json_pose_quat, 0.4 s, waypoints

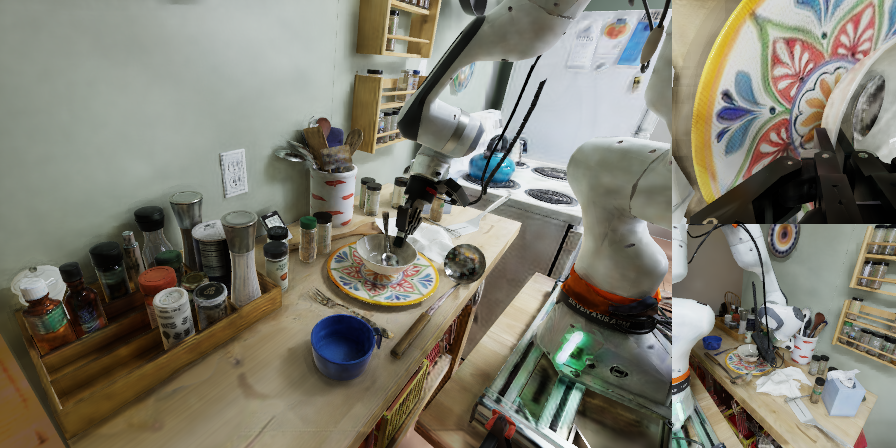R 387 47 64, -6 53 -85, -11 84 53, 7. Camera 19 661 460, 62 -64 -45, -70 -71 5
{"arm": {"position": [0.387, 0.047, 0.064], "rotation": [0.012, 0.062, -0.959, -0.277], "gripper": 0.007}}

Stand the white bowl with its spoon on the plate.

{"arm": {"position": [0.393, 0.046, 0.053], "rotation": [0.019, 0.067, -0.959, -0.274], "gripper": 0.000}}
